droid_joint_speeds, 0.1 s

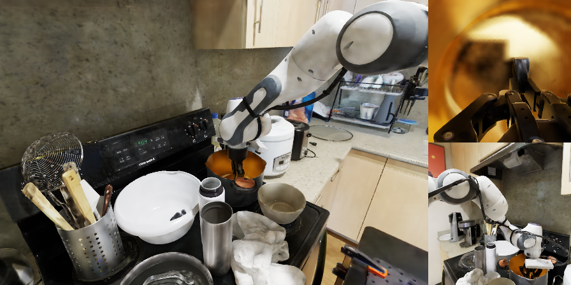R joints -13 38 0 -102 2 137 -67, 631 -135 28, 0 0 -100, -77 63 0, 10. Camera 205 443 542, 62 -66 -42, -73 -68 -2

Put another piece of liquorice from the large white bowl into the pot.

[0.01, 0.00, -0.01, 0.01, 0.01, -0.01, 0.00, 1.00]
